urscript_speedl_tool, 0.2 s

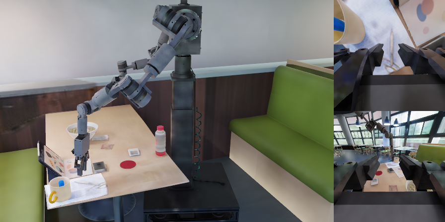R -352 593 2039, -5 10 -99, -100 0 5, 44. L -438 847 1421, -11 99 6, 20 -4 98, 34. Base. Camera 934, 0 34 94, 100 0 0

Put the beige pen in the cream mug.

speedl(in_tool([0.000, 0.000, 0.000, 0.00, 0.00, 0.00]), a=5) # right
rq_move(99) # right
speedl(in_tool([-0.015, 0.039, 0.175, 0.11, -0.20, -0.03]), a=5) # left
rq_move(138) # left
set_base([0.000, 0.000, 0.00])
